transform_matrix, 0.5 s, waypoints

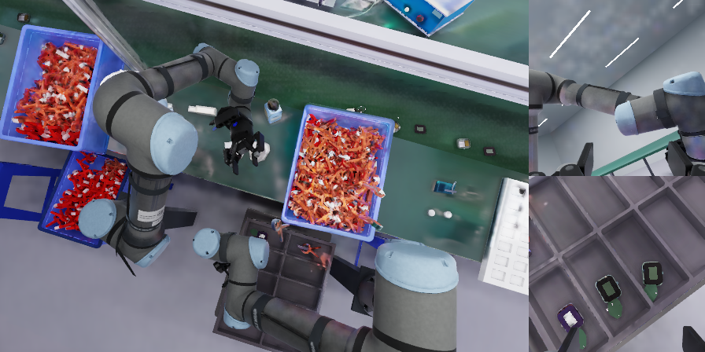R -21 40 20, -20 -28 -94, -82 57 0, 88. L 267 96 253, -84 -37 39, -53 72 -45, 67. Camera 149 1 1008, 15 4 -99, 29 -96 0
right matrix: -0.533 -0.822 -0.198 -0.021 -0.773 0.569 -0.280 0.040 0.343 0.004 -0.939 0.020; gripper: 0.088
left matrix: 0.113 -0.531 -0.840 0.267 0.591 0.716 -0.373 0.096 0.799 -0.454 0.395 0.253; gripper: 0.067

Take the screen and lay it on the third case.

done
